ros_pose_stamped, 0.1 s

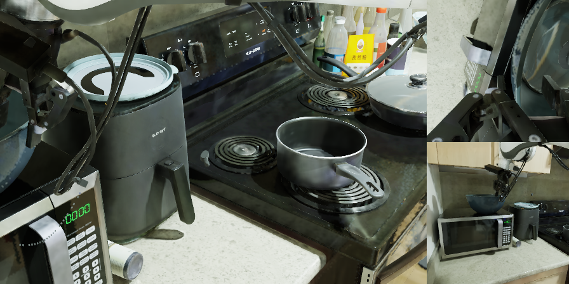R 754 182 350, 31 7 -95, 93 20 31, 46. Camera 242 533 648, 47 -74 -48, -84 -54 0
pose: {position: {x: 0.7544, y: 0.1819, z: 0.3502}, orientation: {x: 0.620, y: 0.768, z: 0.124, w: 0.099}}
gripper: {position: 0.0463}

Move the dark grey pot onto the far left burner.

pose: {position: {x: 0.7361, y: 0.1749, z: 0.3689}, orientation: {x: 0.622, y: 0.771, z: 0.106, w: 0.085}}
gripper: {position: 0.0869}
